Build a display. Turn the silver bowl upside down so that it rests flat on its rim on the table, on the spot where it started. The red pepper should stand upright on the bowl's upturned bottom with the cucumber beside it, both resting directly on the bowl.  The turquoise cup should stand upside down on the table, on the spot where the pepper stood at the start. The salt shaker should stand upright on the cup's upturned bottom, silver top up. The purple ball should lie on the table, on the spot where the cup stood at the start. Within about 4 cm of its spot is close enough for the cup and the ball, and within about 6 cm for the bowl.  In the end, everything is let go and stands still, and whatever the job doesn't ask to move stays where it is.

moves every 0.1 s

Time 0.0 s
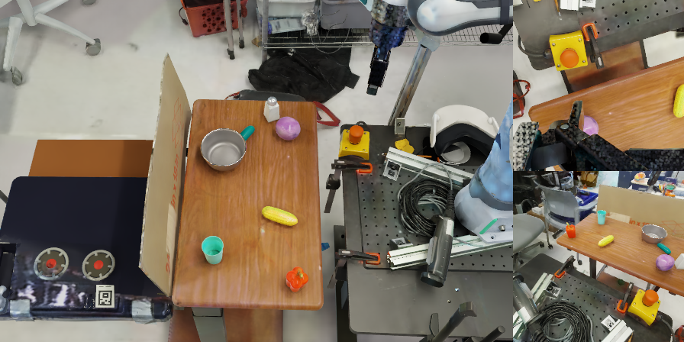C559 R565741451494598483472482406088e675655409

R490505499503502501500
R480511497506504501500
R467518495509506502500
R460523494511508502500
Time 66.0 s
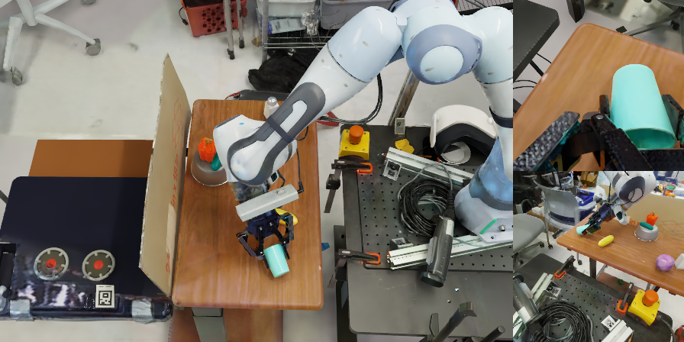C559 R512809373532567433409501458048e579683430

R506494489488498496490
R506494487489498496490
R506493488491498497490
R507492489492498497490
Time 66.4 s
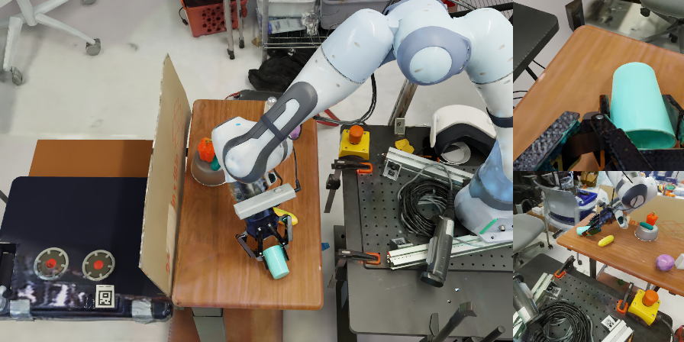C559 R512810372533562429409501458048e577686433

R507490490494498498490
R507490490495498498490
R507490490495498499490
R507490490495498499490
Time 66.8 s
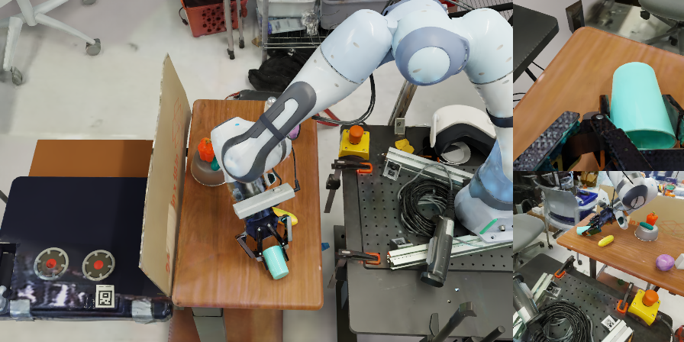C559 R512810372534561428409500458048e576687433

R507490491495499499490
R507491492496499499490
R505493495
R504495498
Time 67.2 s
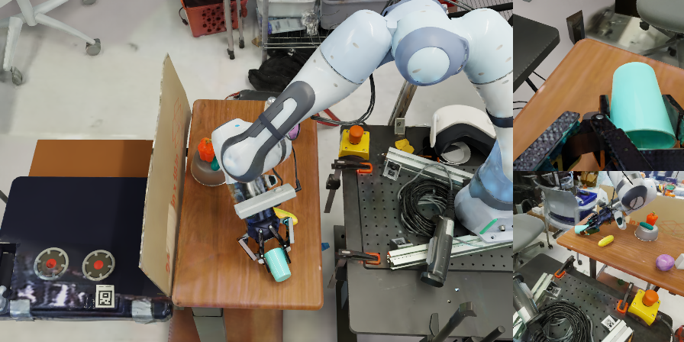C559 R513808370535557426410499457048e576687433

R503497499
R502498500
R502498501
R502498502
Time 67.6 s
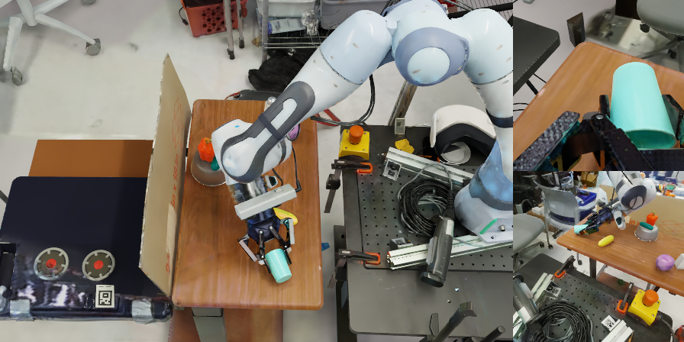C559 R514808369535557425410499457048e576687433

R502498502
R502499503
R502500502
R502501502
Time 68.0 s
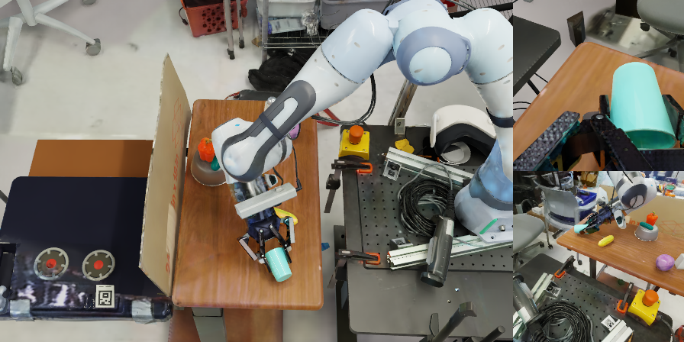C559 R514807370535557426410499457048e577686433

hold
hold
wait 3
R498504500
R498508501
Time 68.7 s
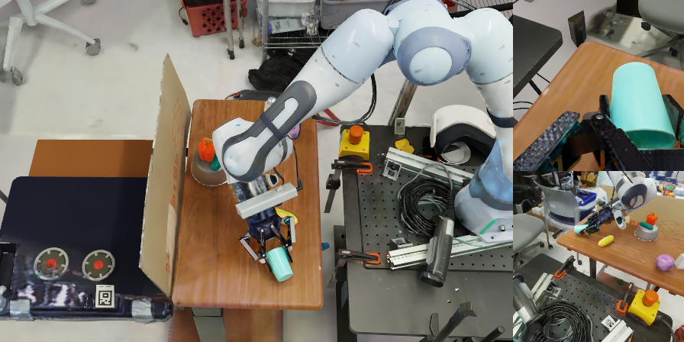C559 R514808370535558426410500457048e577686432

R497510501
R497512501
R496510500
R496509499
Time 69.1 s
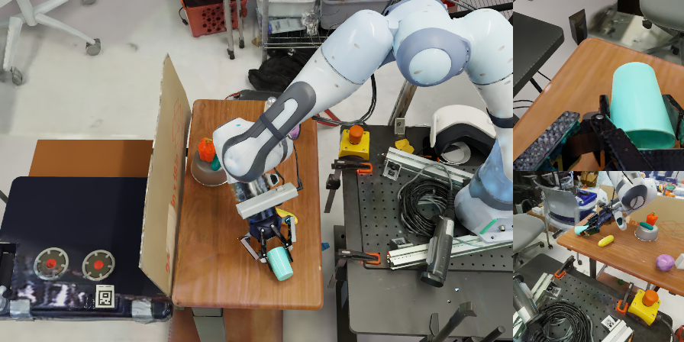C559 R515809371535558427410500457048e577686432

R496508498500500500524
R495508498500500500524
R495508498500500500524
R495508499500500500516
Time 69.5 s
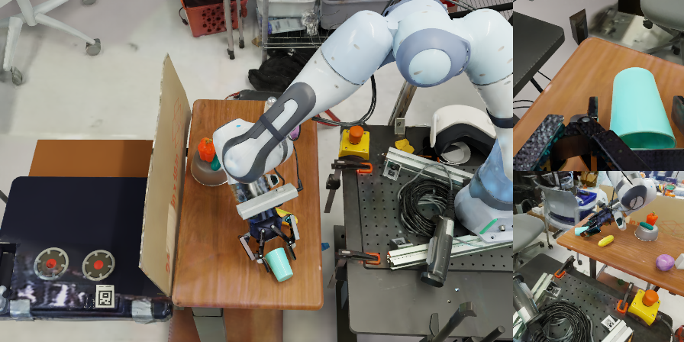C559 R515809371536558427410500457068e576687432

R495507499500500500506
R494506500
R495505500
R497503501
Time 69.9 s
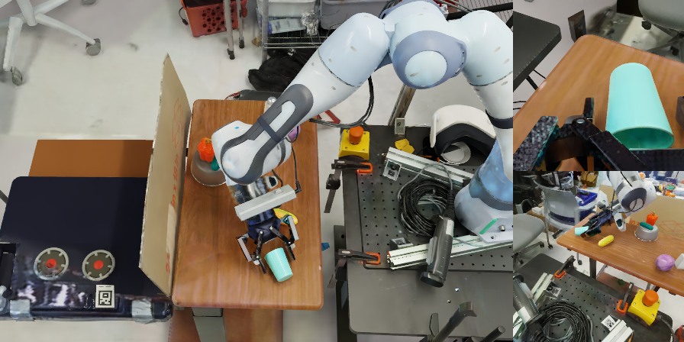C559 R514810370535557426410500457071e575688432

R499501501
R500500501
hold
hold
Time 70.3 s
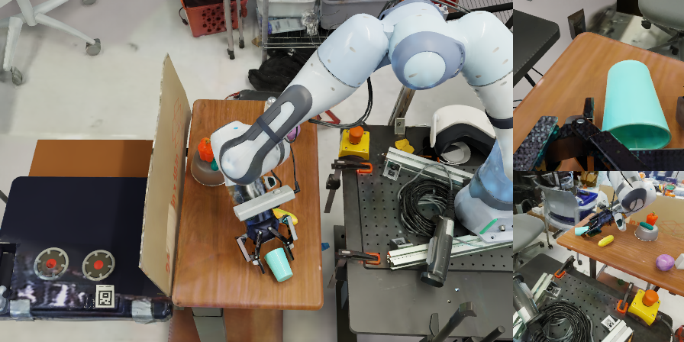C559 R513811370535557426410500457071e575689432

R501498501507500503500
R501496501512501506500
R502494501518501508500
R507491501523500509500
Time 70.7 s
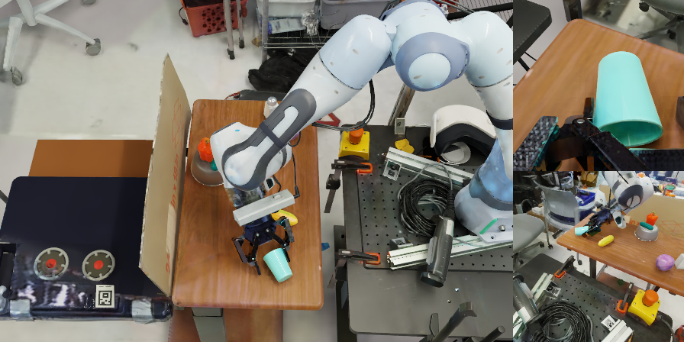C559 R510812370531566432410498457071e576686429

R510489502525500510500
R513489505526501511500
R514490507526501511500
R515491509526501510500
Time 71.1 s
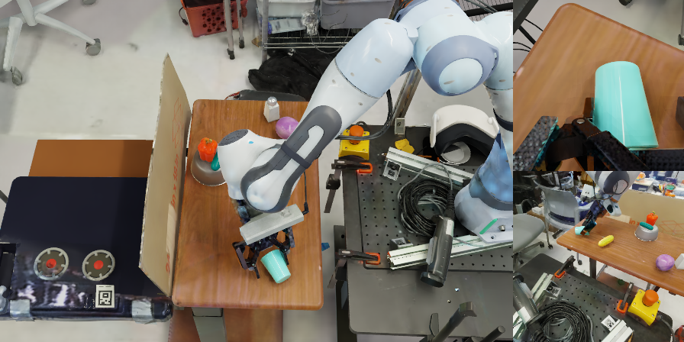C559 R510811369523584451410498456071e581676419

R515492510526502510500
R514492509526502511500
R514492509525502511500
R514492508525502511500
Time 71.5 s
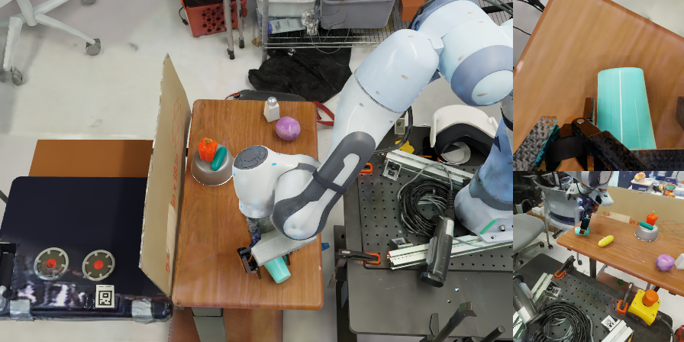C559 R510810369514595471410499456071e587670410

R514492508524502511500
R513492507524502511500
R512492507523502511500
R512492506523502511500
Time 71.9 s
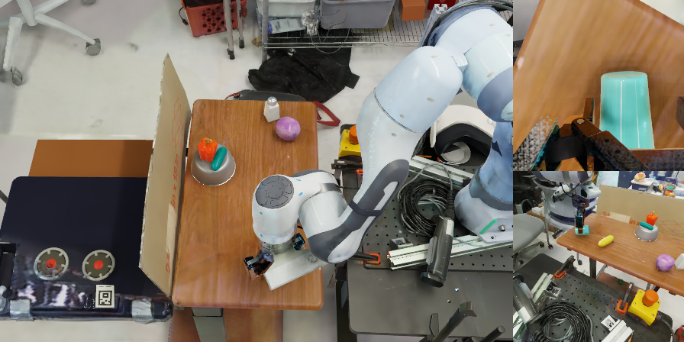C559 R511809369501600499411500455071e593666399

R511492506522502511500
R510493506522502511500
R510493506522502511500
R510494507522503511500
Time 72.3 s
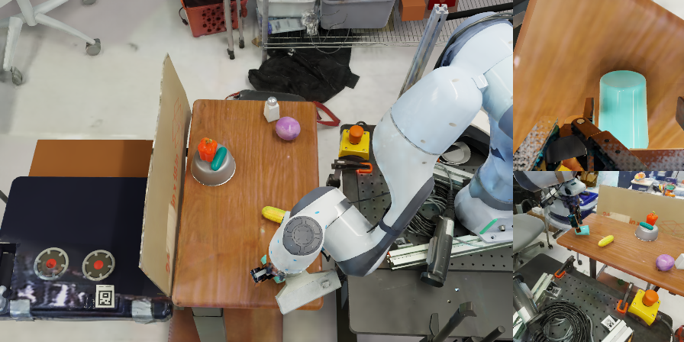C559 R511808368489598519411499455071e596665391

R511494509522503510500
R510495510523503509500
R508496510524503509505
R504497509524503510505
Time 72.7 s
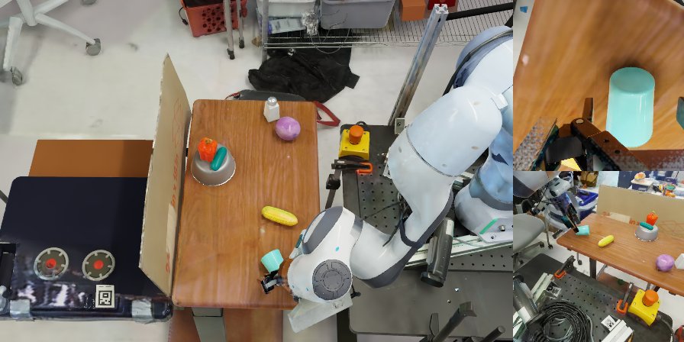C559 R514806368478588542411499455074e600666383

R501499508518503507500
R499500508511502504500
R498500510506502501500
R498499513504502500500
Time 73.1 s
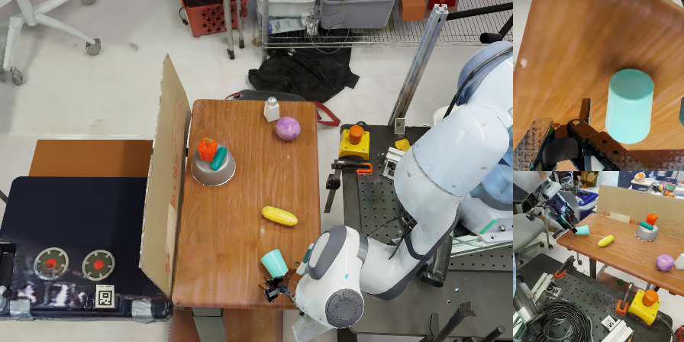C559 R514806367473583550411498455076e601668378

R499499512504502500500
R501499510504502499500
R502500507503502499500
R502501504
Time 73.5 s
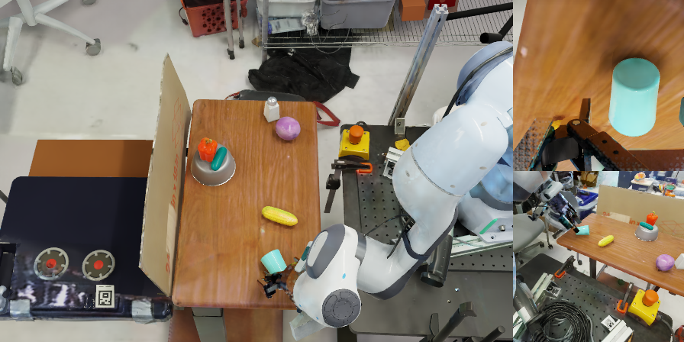C559 R513806370474581553410500457076e601668378

R502501501
hold
hold
hold
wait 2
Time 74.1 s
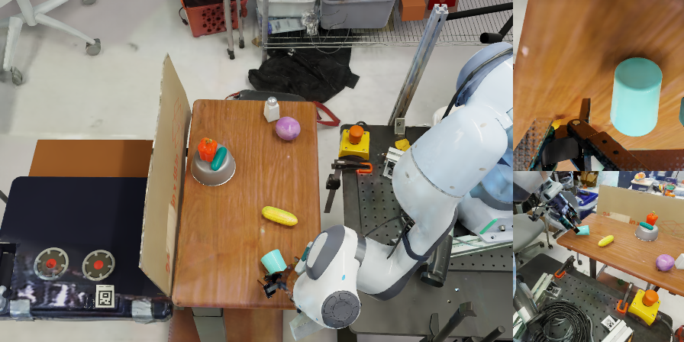C559 R513806370475581554410500457076e600668378

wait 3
R498504502499498500500
R496507503499497500500
R494510503499496500500
R493511503499495500500
R491511503498495500500
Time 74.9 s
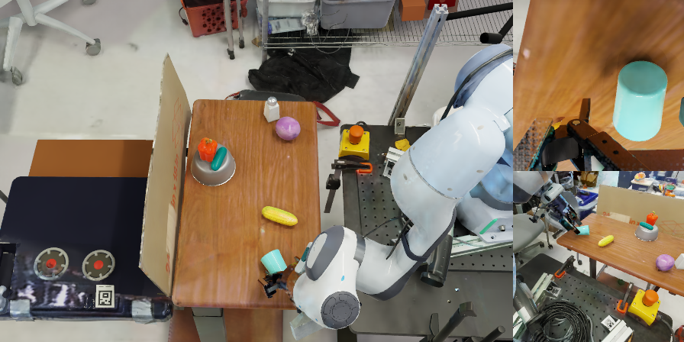C559 R514807370475580554410501457076e600669378

R490511504498496500500
R490511504498496501500
R490510504498496501500
R491508502498496501500
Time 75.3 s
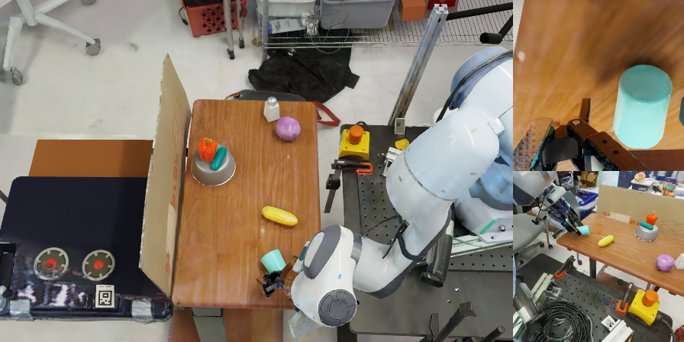C559 R513810372475581554410502456076e599670377

R492505500498496501500
R492503499498496501500
R493502499498496501500
R493503499498496501460
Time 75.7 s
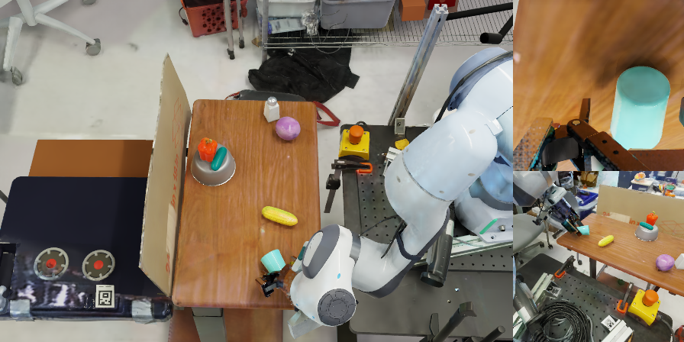C559 R512810372474581553411501455074e598670377

R495503500499497501460
R498502501499498500460
R500501501500499500460
R501500500500499500460
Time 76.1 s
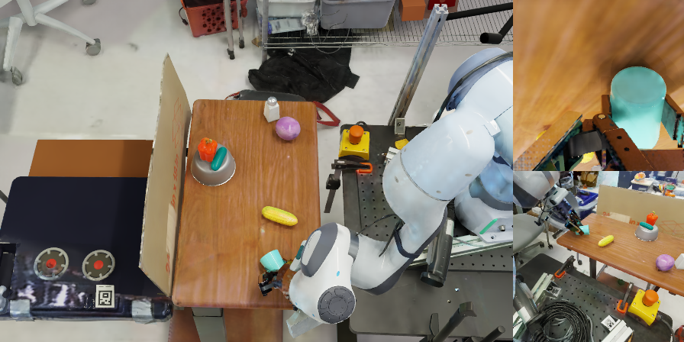C559 R511811372473581552411500453045e598671377

R502500500500500500460
R502500500500500500460
R502500500500500500460
R502500500
R502500500
R502500500
R502500500
R502500500
R502500500
R502500500
R502500500
R502500500
R502500500
R502500500
R502500500
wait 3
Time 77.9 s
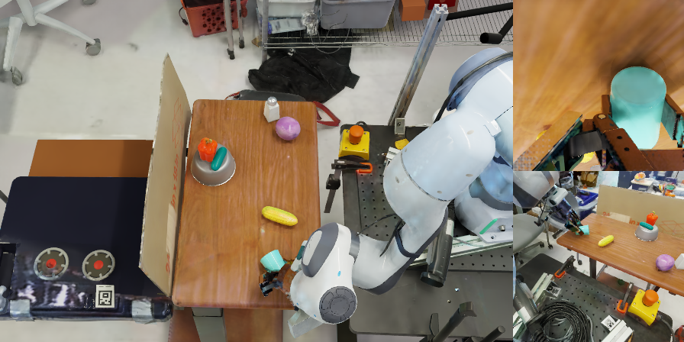C559 R511811372472581552412500453045e598670378

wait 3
R500492501497501498490
R501483501495501497490
R501482500487501493490
R501482499481500490490
R501484498476500488490
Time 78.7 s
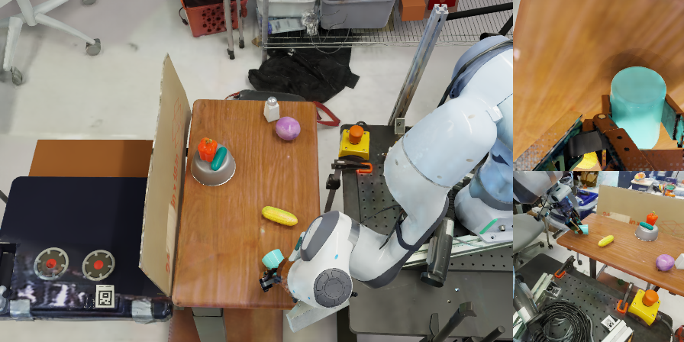C559 R512809371476586545411499454045e599668381

R502485498475499487490
R503486496474499487490
R505487494474498487490
R506488492474498488490
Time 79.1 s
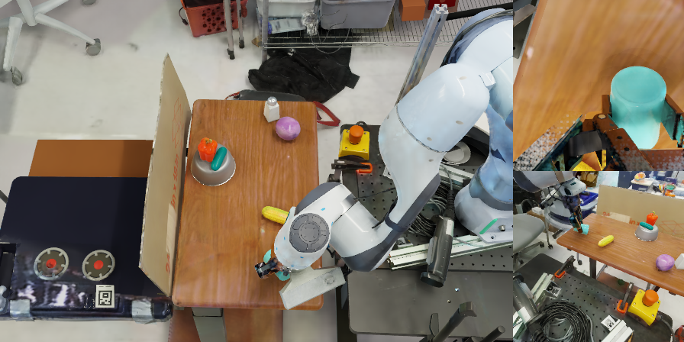C559 R513807371490598518410499456045e598664392

R507488491475498488490
R507488490475498489490
R507488488475498489490
R509488487474498488490
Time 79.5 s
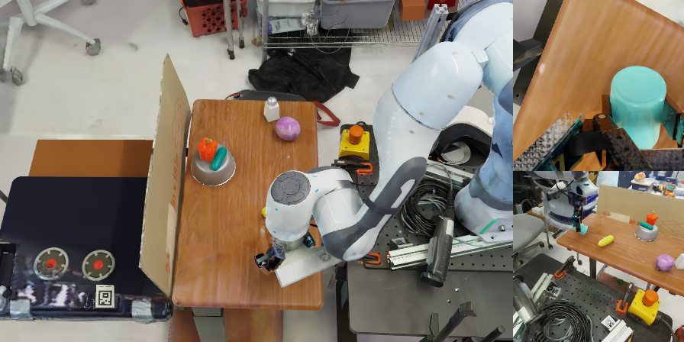C559 R515806369500600496410498457045e598662400

R511488487474498487490
R513487485474498486490
R511486483473497486490
R508486481472497487490
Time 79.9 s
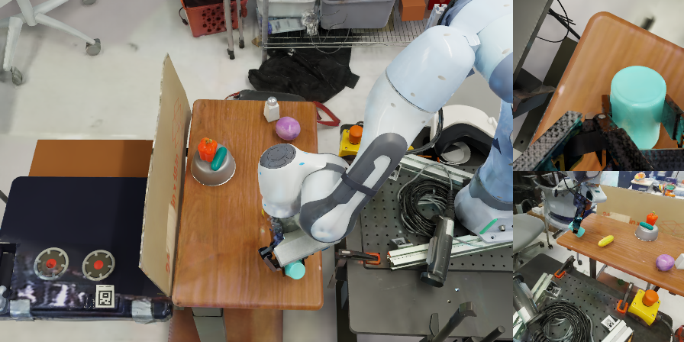C559 R521804367513595471409499458045e597662407

R504486480471498487490
R500489480471498487490
R498491480470498487490
R495492481469498487490
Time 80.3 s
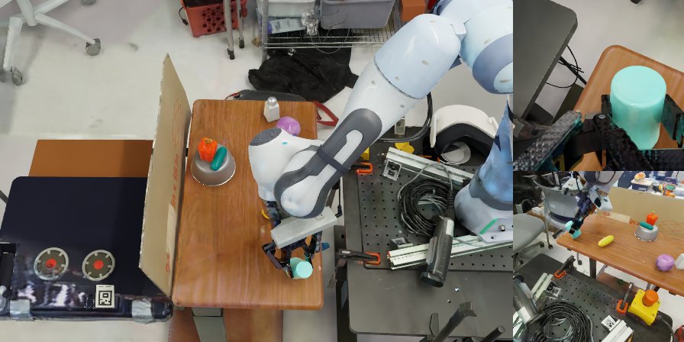C559 R526803365525583450409501458045e593665413

R493492482469499487490
R490492483468499487490
R488491484468500488490
R485494485473500491490
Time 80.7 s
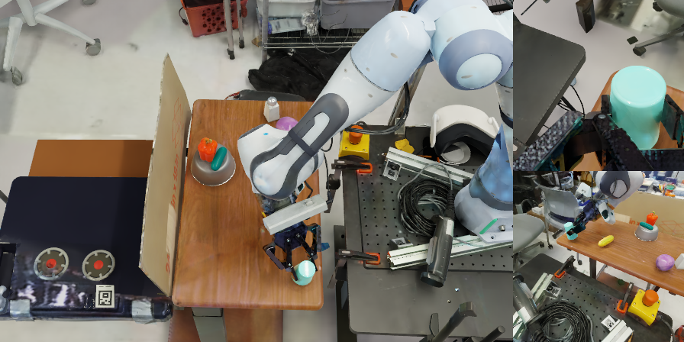C559 R528803363535565432410504457045e586672420

R483496487479500494490
R483497488483500496490
R484494487487500498490
R485491488489500500490
